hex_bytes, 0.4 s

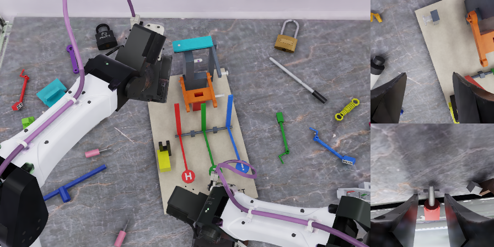R 49 854 78, 2 100 -5, 98 -2 -18, 34. L -97 721 424, 6 81 59, 99 4 -15, 61. Camera 868, -1 91 42, 100 1 0

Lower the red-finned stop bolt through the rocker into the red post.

800800800803805817FFF800800800800800800511
